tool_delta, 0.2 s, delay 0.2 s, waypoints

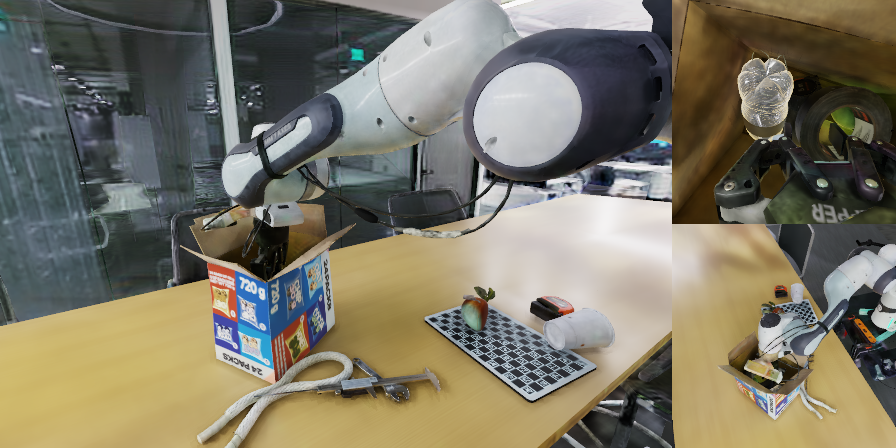R -153 344 661, -11 99 3, 24 -1 97, 50. Camera 489, -1 29 96, 100 2 0

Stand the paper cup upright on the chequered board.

R501501361500498501501
